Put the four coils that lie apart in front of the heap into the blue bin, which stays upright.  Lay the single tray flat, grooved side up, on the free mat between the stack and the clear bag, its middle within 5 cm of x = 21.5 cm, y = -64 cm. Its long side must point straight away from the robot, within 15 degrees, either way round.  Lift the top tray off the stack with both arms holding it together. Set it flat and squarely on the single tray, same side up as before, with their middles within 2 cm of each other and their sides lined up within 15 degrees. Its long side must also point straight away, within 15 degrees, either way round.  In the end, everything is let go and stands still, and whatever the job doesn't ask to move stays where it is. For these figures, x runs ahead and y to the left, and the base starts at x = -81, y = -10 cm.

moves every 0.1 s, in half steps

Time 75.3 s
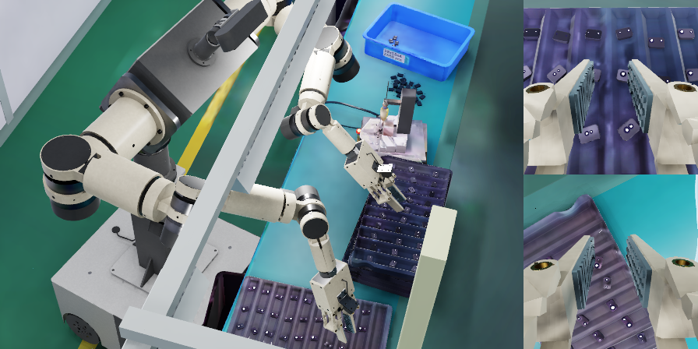C546 R545910521529594481438503421024e460818539 L579900603565574480471500404025e536838682 E500560

R637452709481440476500e540500612
R604456694485446479500e527498598
R570464654488460484500e516498577
R537478595494476490500e507500547
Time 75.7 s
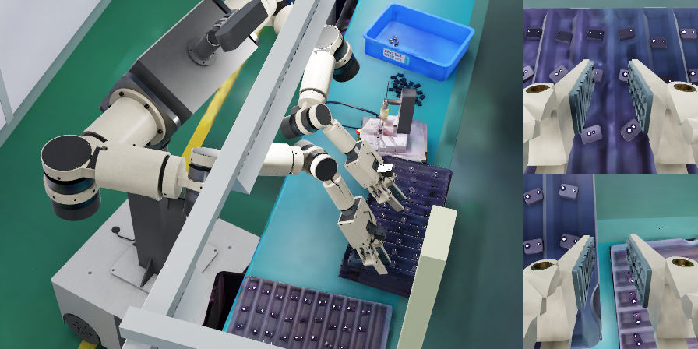C546 R565901558548586485470500405024e466818558 L580900604565574480471500404025e536838682 E500560

R513492537498490497500e502500515
R500498504
hold
hold
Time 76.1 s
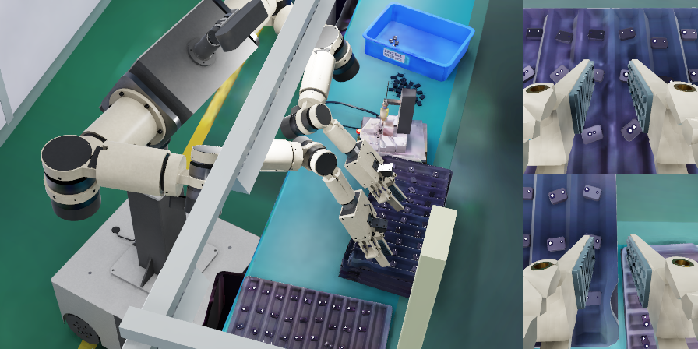C546 R566901561549586486472500404024e466818560 L580900604565574480472500404025e536838683 E500560

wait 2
R503508498 L503510498
R505516497 L505518497
R505520497 L503520498
R503516498 L503516498
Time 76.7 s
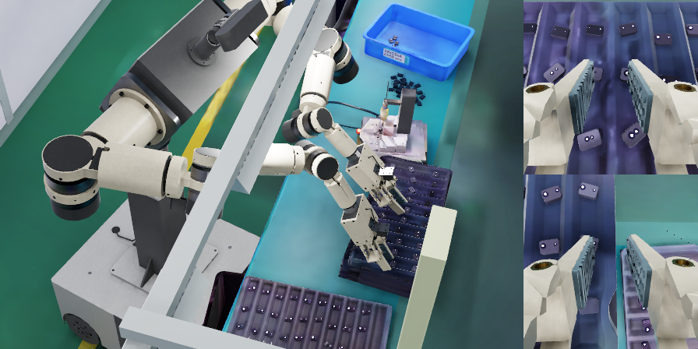C546 R567904560549586486472500404024e467821560 L581904603565574480472499404025e536840682 E500560

R500514500 L502516499
R500516500 L500516500
R500514500 L500514500
R500510500 L500510500
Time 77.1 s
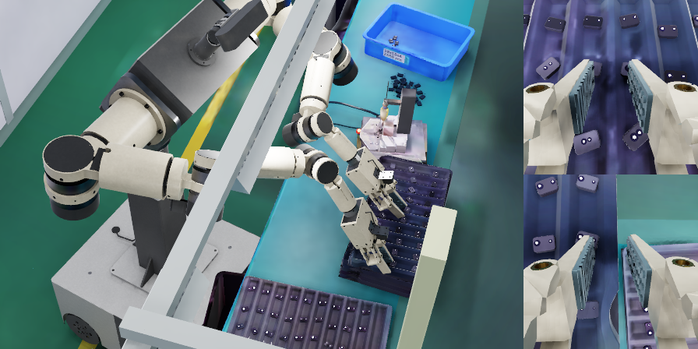C546 R568907560549586486472500404024e467822560 L581907603565574480471500404025e536842682 E500560

R500508500 L500508500
R500504500500500500476 L500504500500502500475
R500500500500500500476 L500500500500502500475
R500500500500500500486 L500500500500500500486
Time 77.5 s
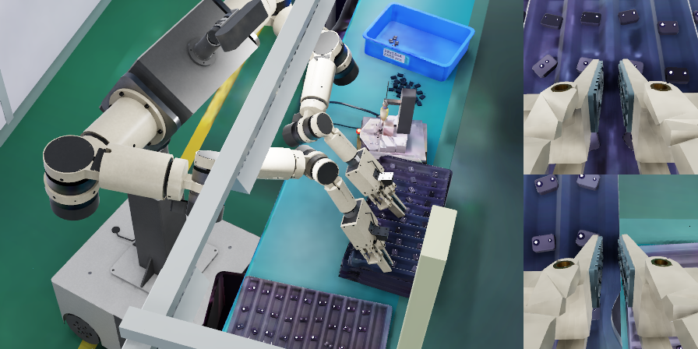C546 R568907561549586486472500404011e467823560 L581907603564574480471499404011e536842682 E500560

R499500498500500500489 L500500500502500499490
R499500498500500500489 L500500500500500500490
R499500498500500500489 L500500500500500500490
R499488498 L500488500
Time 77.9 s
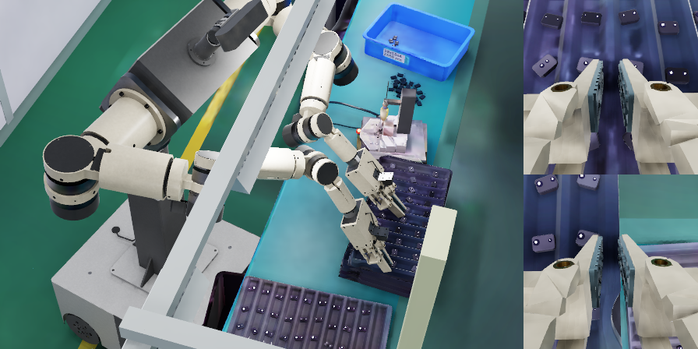C546 R567907561549586486472500404011e467823560 L580907603564574480471499404011e536842682 E500560

R499476498 L500476500
R500472500 L502470499
R502472499 L502472499
R502484499 L500484500
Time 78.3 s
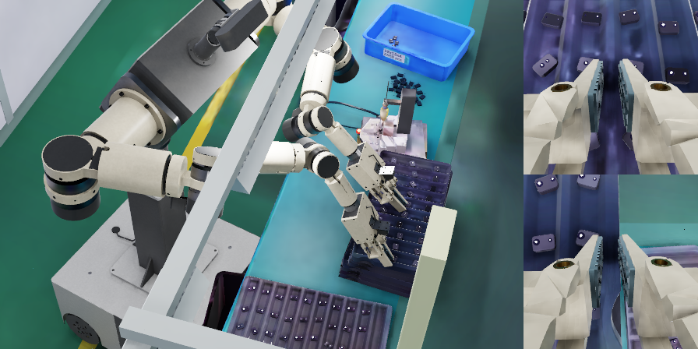C546 R568902561549586486472501404011e467820560 L581902603564574480471500404012e536839682 E500560

R500496500 L500496500
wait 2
B502496495
B503493489
B503490484
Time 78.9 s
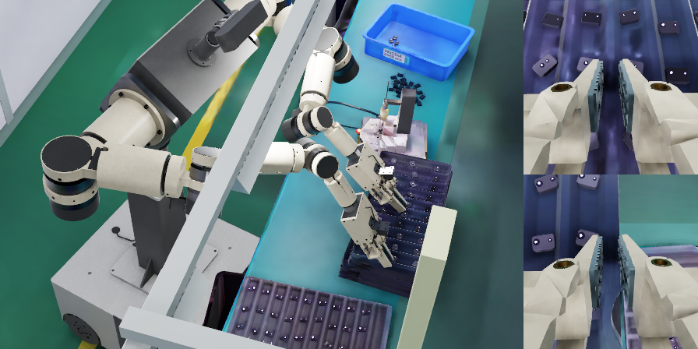C546 R567901559549586486471501404011e465820559 L580901601564574480470500405012e536839681 E500560

B504488481
B504487479
B504487479
B504487479
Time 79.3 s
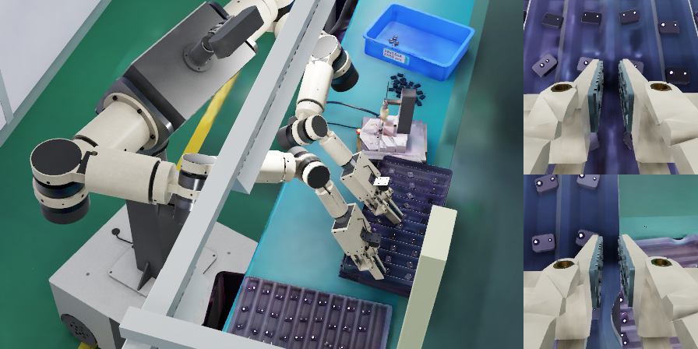C546 R561901550549586484468501405011e460820554 L576901592564574477467500406012e534839673 E500560

B504487479
B504487479
B504487479
B504487478
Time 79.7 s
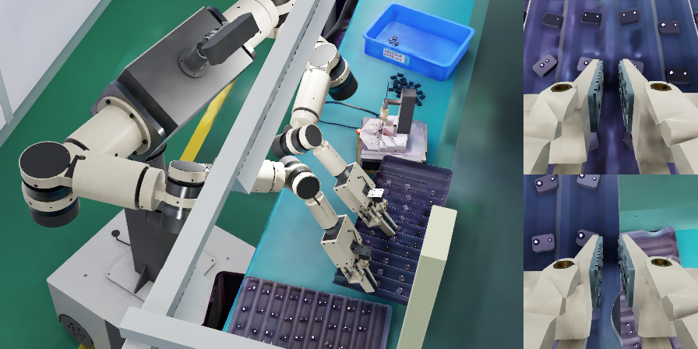C546 R555901541548586482464501407011e454820549 L571901582563574475463500407012e533839665 E500560

B504487478
B504488478
B504488479
B503488479
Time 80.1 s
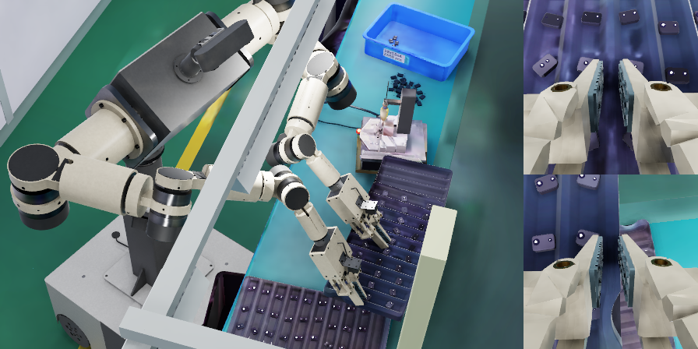C546 R548901532547586480460501408011e448820544 L566901572562574472459500409012e532839657 E500560

B503491484
B502493490
B501496494
hold
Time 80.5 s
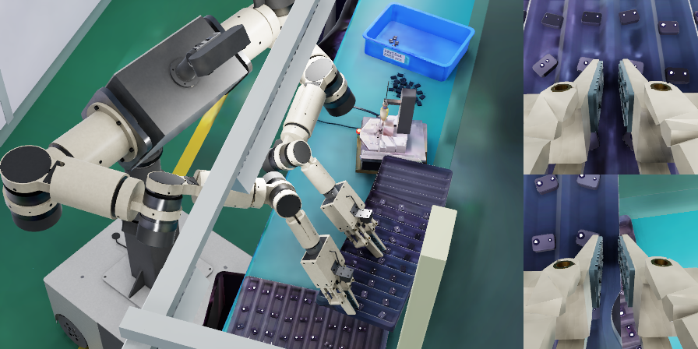C546 R544901527547586479458501409011e444820541 L563901567561574471457500410012e531839652 E500560

hold
hold
hold
R487500500500506500490 L496500495500506500490
R476500499500512500490 L494500492500512500490
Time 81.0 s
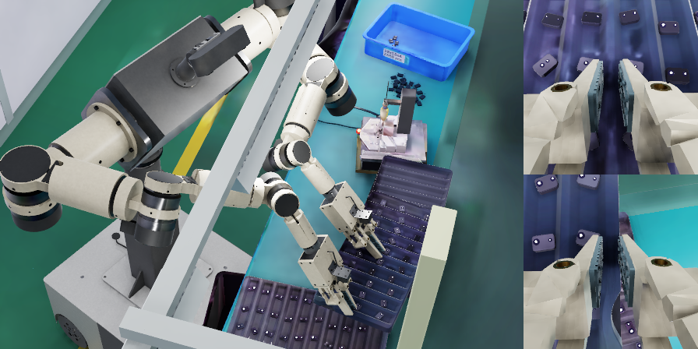C546 R542902527546586477455501411011e443818541 L562902566560574469454500411012e532838652 E500560

R473498499498514501490 L494498490500514500490
R472498500498516501490 L494498490500516500490
R474498501500514500490 L495498491500514500490
R474498501500512500490 L494500490500514500490
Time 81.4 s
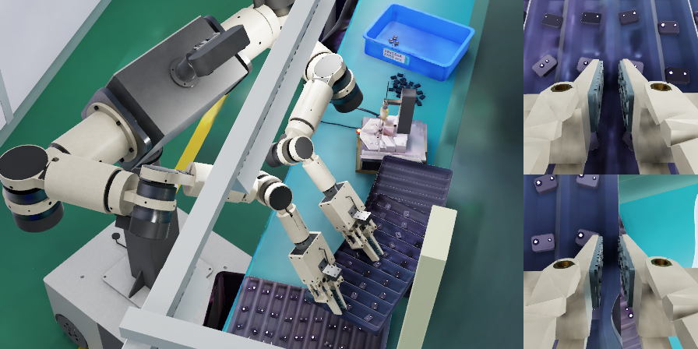C546 R536901527543586472445500416011e442813542 L561901563556574462444500417012e536837654 E500560

R473498502499514498490 L491500489500514500490
R474500503499514498490 L492500491500514500490
R474500503500514500490e494488499 L494500490500514500490
R474498503500514500490e496490498 L494498490500514500490
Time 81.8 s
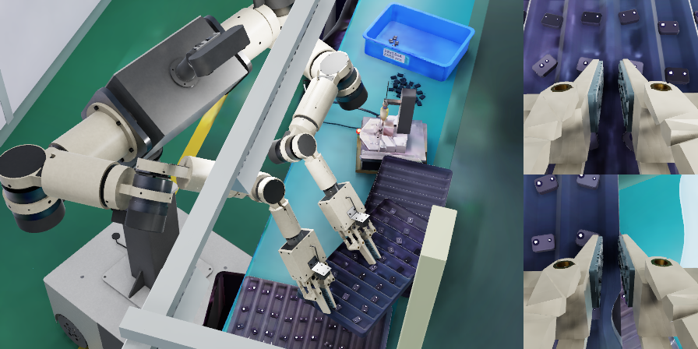C546 R530901527540586468436500423011e440809543 L559902561551574456435500424012e540837656 E500560

R475500505500514500490 L492498491500514500490
R474500506500514500490 L491500492500514500490
R472500507500514500490 L490500491500516500490
R474500506498514501490 L491500489500516500490
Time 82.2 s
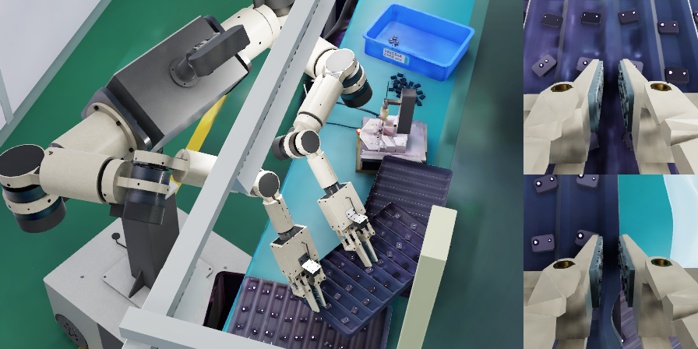C546 R524901529536586463428500431011e439806545 L557901559546574450427499432012e543837658 E500560

R475500505498514501490 L492500491500514500490
R475500508500514500490 L491500492500514500490
R474500509500514500490e499496498 L490500491500514500490
R474498509500514500490e499498496 L490500491500514500490
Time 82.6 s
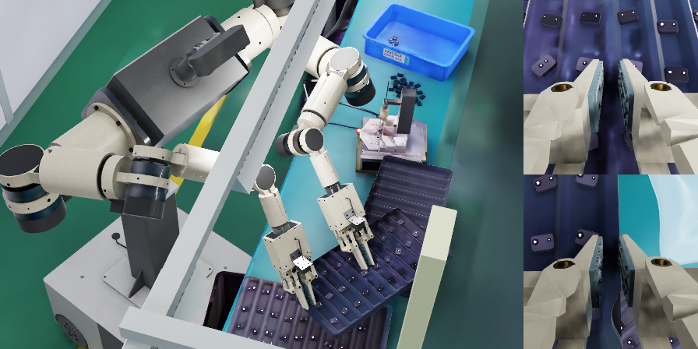C546 R519901530531586459421500439011e439805547 L554901557540574446420499440012e546837659 E500560

R475500510503516500490 L490500491502514499490
R476500509500514500490 L491500492502514499490
R476500512500514500490 L490500491500514500490
R476500512500514500490 L488500489500514500490
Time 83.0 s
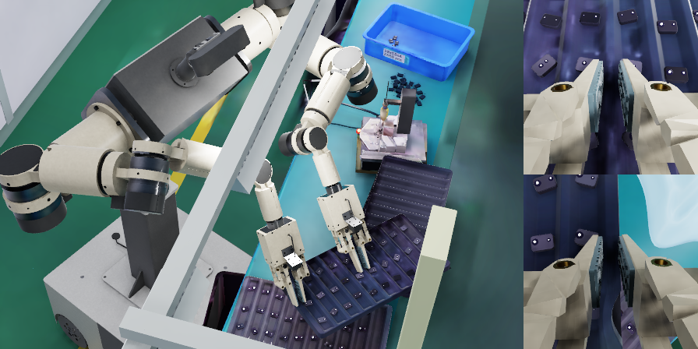C546 R513901532527586456414500448011e438803549 L552901555534574442414500449012e548837661 E500560

R476500512500514500490 L487500490500516500490
R473500512500514500490e502502499 L487500490500516500490
R476500512500514500490e503504495 L488500492500514500490
R477502514500514500490 L488500492500514500490
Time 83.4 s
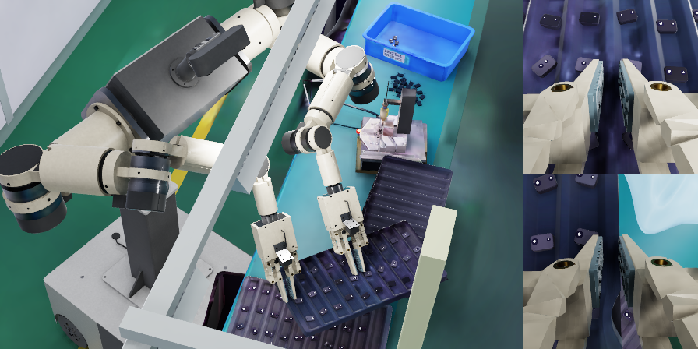C546 R508901534522586453409500458011e439803550 L549901552527574438408500460012e549837662 E500560

R476502515500514500490 L487500490500514500490
R475500513500514500490 L485500492500514500490
R476500515500516500490 L485500492500514500490
R477500514500514500490e505510496 L485500492500514500490
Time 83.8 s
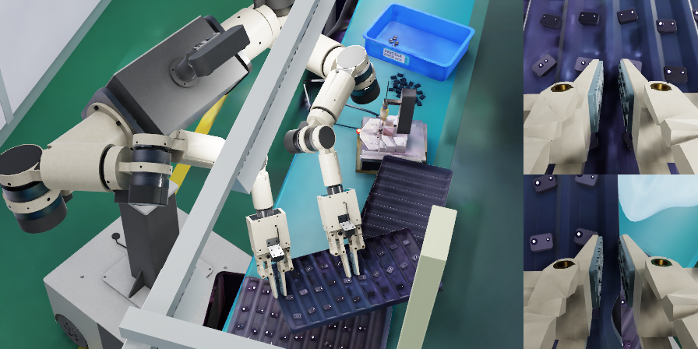C546 R503901537517586451405500468011e439803553 L546901551521574436405500469012e550838662 E500560

R477500514500514500490e505510491 L485498492500514500490
R477502516501516502490 L484500490500516500490
R477502516500516500490 L482500491500516500490
R476502518500514500490 L482500491500514500490
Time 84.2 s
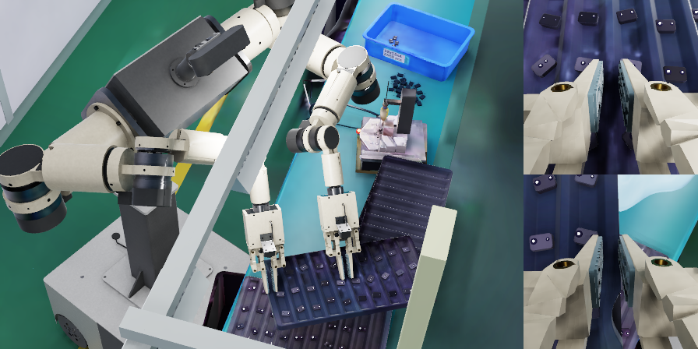C546 R498901540510586450402500480011e440804553 L541901549512574434402500481012e550838663 E500560

R477500514500514500490 L482500491500514500490
R479500515500514500490e505510493 L482498491500514500490
R477500516500514500490e507512489 L480498491499514498490
R476502518503516500490 L480500491499514498490
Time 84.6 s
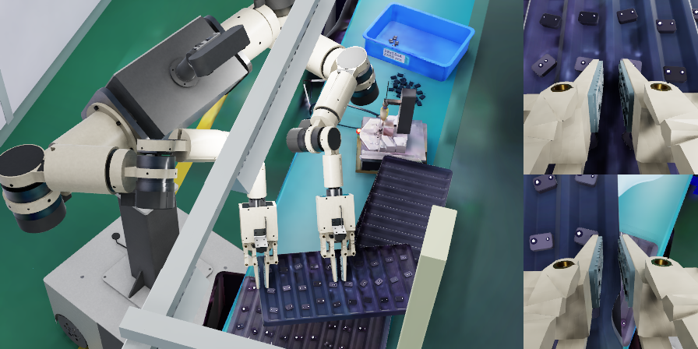C546 R493901543505586449400500491011e441805554 L537901547505574433400500492012e550839662 E500560

R476502518502516499490 L480500491500516500490
R479502515500514500490 L480500491500514500490
R479500515500512500490 L478500492500514500490
R477500519500514500490e506510498 L476500494500516500490
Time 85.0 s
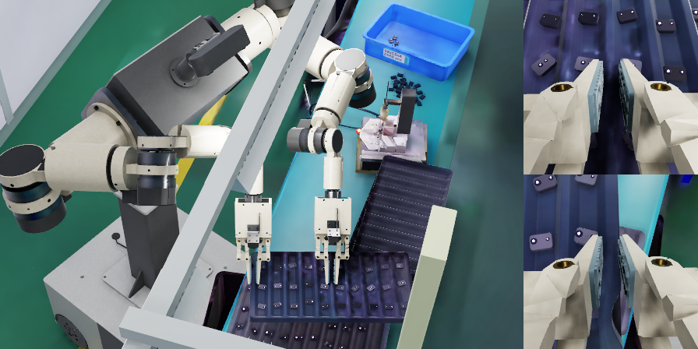C546 R488901547499586449400500502011e441806556 L532901545498574433400500504012e549839661 E500560

R477500516500516500490e507514496 L477500491498514501490
R477504519500516500490 L477500491500514500490
R479502515500514500490 L478500492500514500490
R482510513501510502490 L479508494500512500490
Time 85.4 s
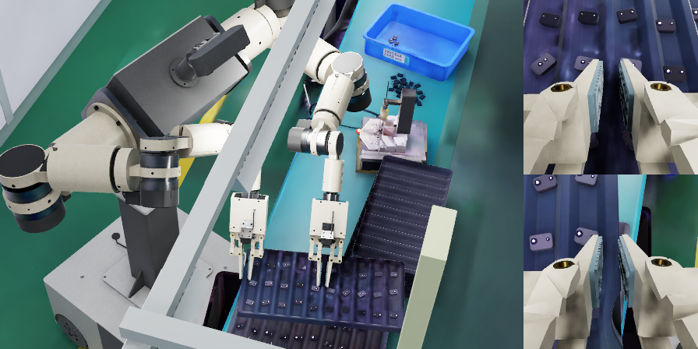C546 R483902550493586449401500513011e442808556 L527902544490574433401500514012e547841660 E500560

R483516514500510500490 L479516494500510500490
R483520514500510500490 L479518494500510500490
R483520511500510500490e509520492 L482518494500510500490
R483520511500510500490e509522490 L482518494500510500490
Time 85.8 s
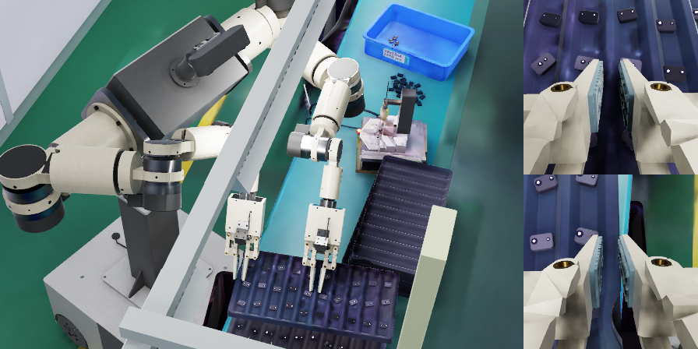C546 R480906552490586449402501521011e443811557 L523906542485574434402500522012e544845658 E500560

R489524509503506500490 L489522496500506500490
R497526505 L496526498
R498528501 L500528500
R498528501 L500528500
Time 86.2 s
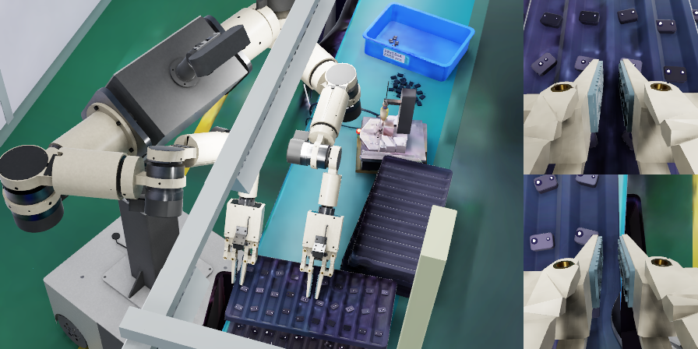C546 R479911553489586450403500522011e445814556 L522912542484574434403500523012e543848658 E500560

R498526501 L500524500
R498526501e510534487 L500524500
R498526501e510538484 L499526498
R498530504 L499528498
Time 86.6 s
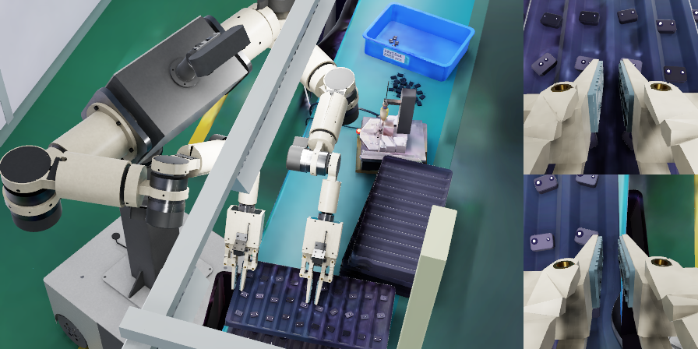C546 R479916553489586450403500522011e446820554 L522916542484574434403500523012e542851658 E500560

R500528503 L500526500
R498526501 L500524500
R498526501 L500526500
R498528501e507538489 L499526498
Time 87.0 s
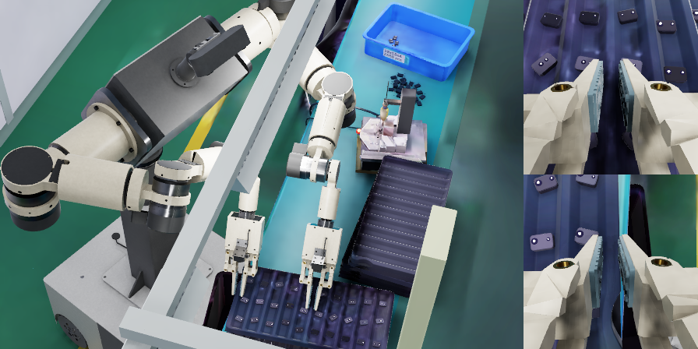C546 R479923553489586450402500522011e447824554 L522923542484574434403500523012e541855658 E500560

R498528501e507542486 L499526498
R498530504 L500528500
R500526503 L500526500
R498524501 L500522500e496504498
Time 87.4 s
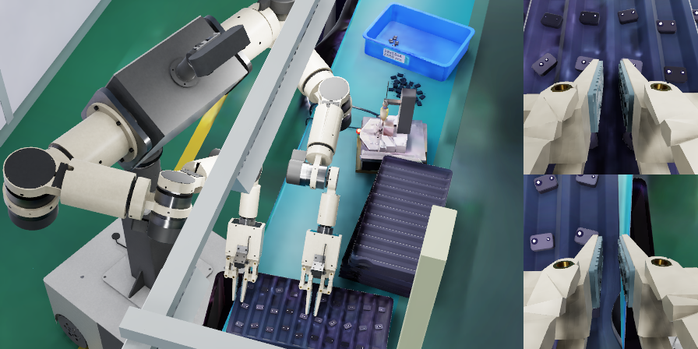C546 R479928553489586450403500522011e448831552 L522929542484574435403500523012e539858657 E500560

R498522501e502532493 L500520500e495504497
R498514501e502530490 L500512500
R497510503 L499508498
R498506501500500500517 L499504498500500500514
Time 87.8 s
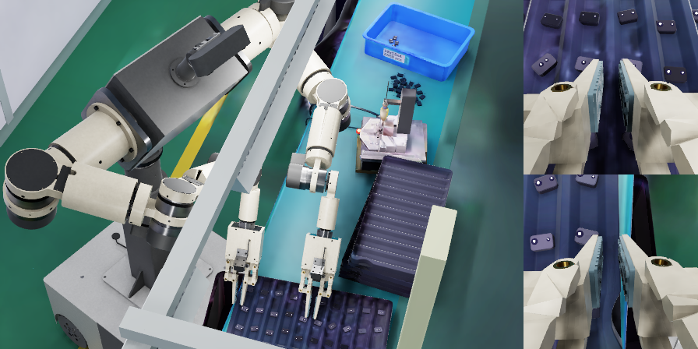C546 R479931553489586450403500522012e449835551 L522931542484574435403500523012e538859657 E500560

R500502503498500501517 L500500500498500501514
R500500503500500500514 L500498500498500501511
Re499512490
R500488500e499506490 L499488498
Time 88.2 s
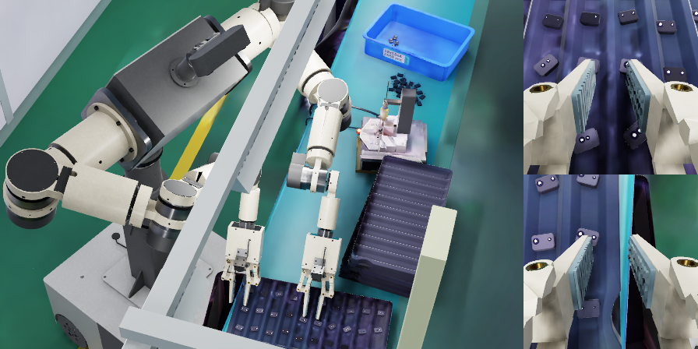C546 R479931553489586450402500522027e449836550 L522931542484574434403500523023e539859658 E500560

R498478501 L499476498
R501472502 L501472502
R502472506 L502472506
R504472507 L504472507
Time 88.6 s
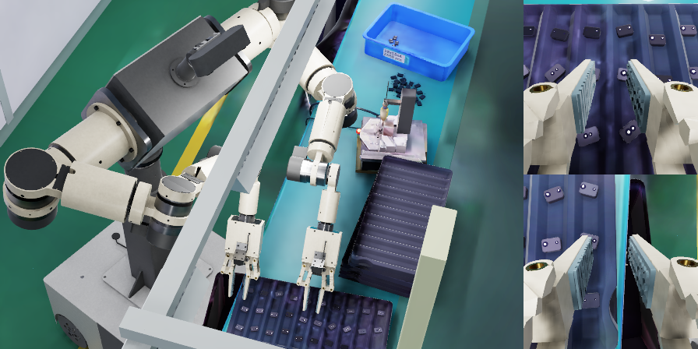C546 R479925554488586450403500522027e448833550 L522925543484574434403500523023e542855658 E500560

R504474507 L504474505
R503476510 L504474507
R503474510 L503474510
R503474510 L503474510
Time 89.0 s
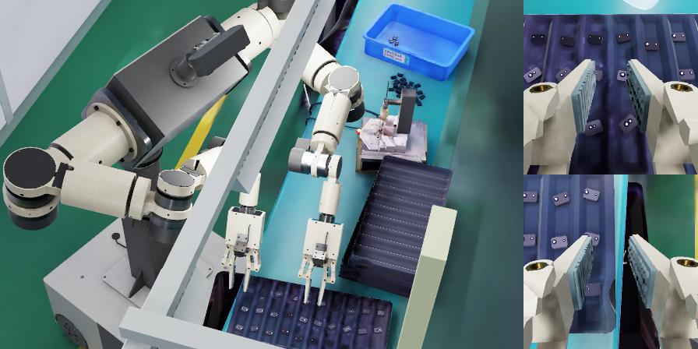C546 R479920556488586450403500522027e448830552 L523920545484574434403500523023e545852660 E500560

R505476512 L503474510
R504486507e499486511 L502486506
R501496502e498490507 L500496500
R502496496
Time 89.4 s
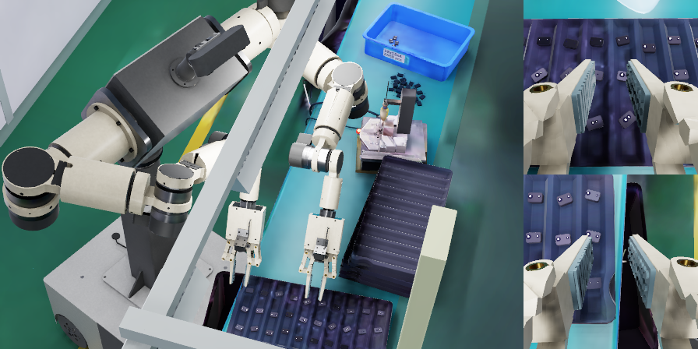C546 R480918557489586450403500522027e448827553 L523918546484573434403500523023e547850661 E500560

R502498499
hold
hold
hold
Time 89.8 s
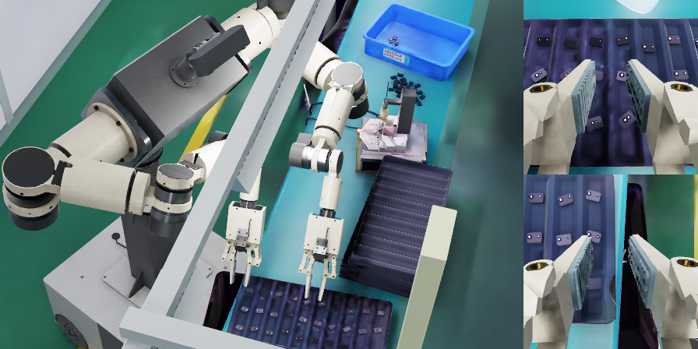C546 R480918557489586450402500522027e448827553 L523918546484573434403500523023e547850661 E500560

hold
hold
hold
hold
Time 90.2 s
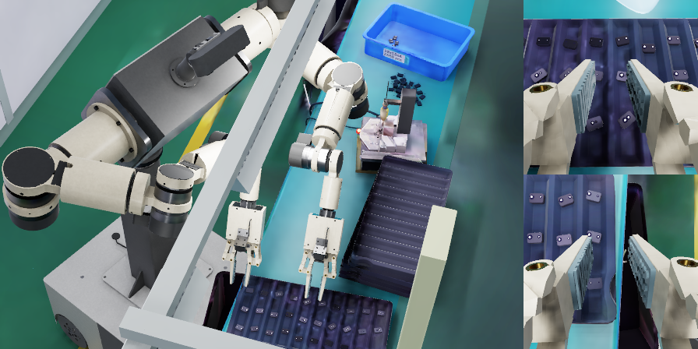C546 R480918557489586450402500522027e448827553 L523918546484573434403500523023e547850661 E500560

hold
hold
hold
hold
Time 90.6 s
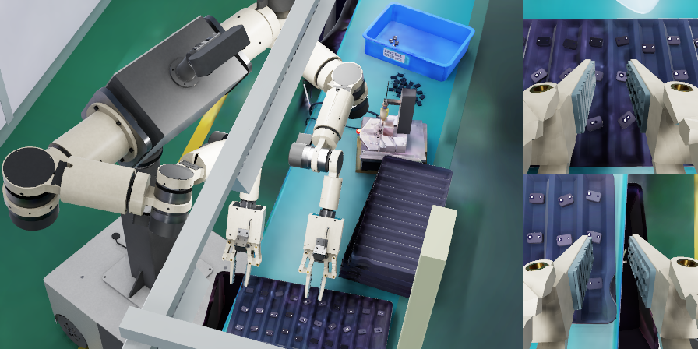C546 R480918557489586450402500522027e448827553 L523918546484573434403500523023e547850661 E500560

hold
hold
hold
hold
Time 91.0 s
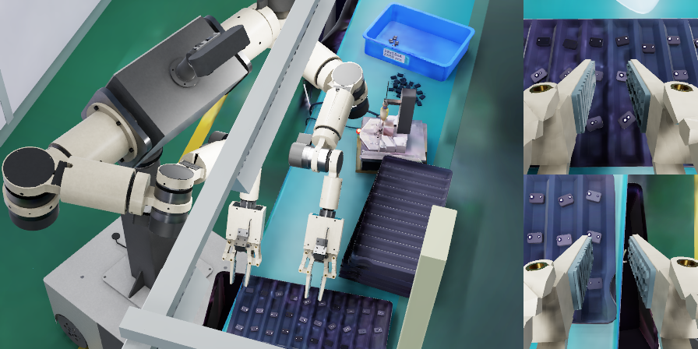C546 R480918557489586450402500522027e448827553 L523918546484573434403500523023e547850661 E500560

done
